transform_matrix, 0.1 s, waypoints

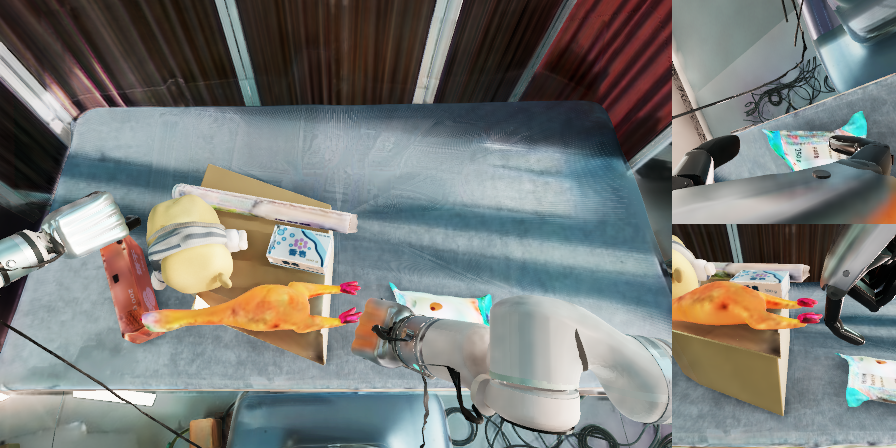R 276 -114 246, -28 -48 -83, 40 73 -56, 71, tips 1 83 130, -8 142 145, -16 79 91, -33 80 78, -49 79 65. L 522 387 224, 36 31 -88, 57 -82 -5, 68, tips -10 83 134, 1 138 151, 11 78 90, 26 80 78, 42 87 67. Camera 180 -25 856, 47 1 -88, -3 -100 -2
right matrix: -0.870 0.404 -0.282 0.276 0.492 0.727 -0.479 -0.114 0.011 -0.555 -0.832 0.246; gripper: 0.071; thumb: 0.001 0.083 0.130; index: -0.008 0.142 0.145; middle: -0.016 0.079 0.091; ring: -0.033 0.080 0.078; little: -0.049 0.079 0.065
left matrix: 0.737 0.575 0.355 0.522 0.489 -0.817 0.305 0.387 0.466 -0.051 -0.884 0.224; gripper: 0.068; thumb: -0.010 0.083 0.134; index: 0.001 0.138 0.151; middle: 0.011 0.078 0.090; ring: 0.026 0.080 0.078; little: 0.042 0.087 0.067

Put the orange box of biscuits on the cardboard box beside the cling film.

right matrix: -0.864 0.415 -0.286 0.276 0.504 0.725 -0.471 -0.114 0.012 -0.550 -0.835 0.246; gripper: 0.070; thumb: 0.000 0.082 0.131; index: -0.008 0.144 0.145
left matrix: 0.735 0.569 0.369 0.508 0.476 -0.821 0.316 0.402 0.483 -0.057 -0.874 0.185; gripper: 0.074; thumb: -0.010 0.084 0.134; index: 0.001 0.137 0.151
